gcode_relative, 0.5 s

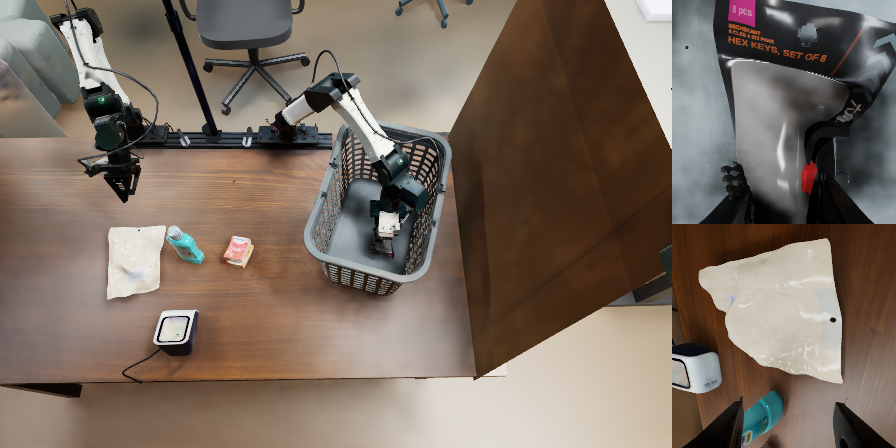R 288 -181 139, 66 1 -75, -75 -1 -66, 45. L 361 551 50, 37 -6 -93, -5 -100 5, 33. Camera 919 392 1192, -45 1 -89, 0 100 1

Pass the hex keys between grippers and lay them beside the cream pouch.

T1 G91 G1 X0.0 Y0.0 Z0.0 A0.0 B0.0 C0.0 S45.7
T2 G91 G1 X-1.2 Y-0.7 Z-0.7 A0.1 B0.5 C-0.2 S21.5
